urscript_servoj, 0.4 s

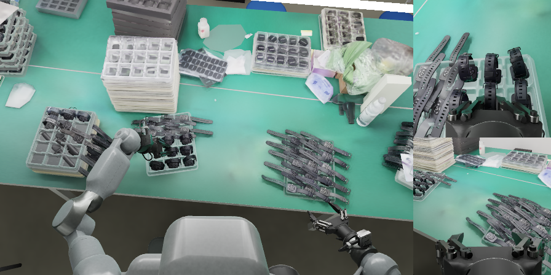R joints 83 -74 -85 117 3 -30 -80, 293 -452 223, 75 31 -59, 38 -93 0, 89. L joints 18 -59 19 -61 5 11 56, 595 125 45, 24 -54 -81, -97 -17 -17, 21. Camera 9 -21 1414, 43 -1 -90, 0 -100 1
servoj([1.4551, -1.2926, -1.4878, 2.0348, 0.0575, -0.5239, -1.3933]) # right
rq_move(0) # right
servoj([0.3164, -1.0267, 0.3402, -1.0685, 0.0788, 0.1988, 0.9858]) # left
rq_move(196) # left

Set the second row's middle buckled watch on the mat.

servoj([0.2944, -0.9808, 0.3272, -1.1562, 0.0659, 0.2482, 1.0360]) # left
rq_move(255) # left
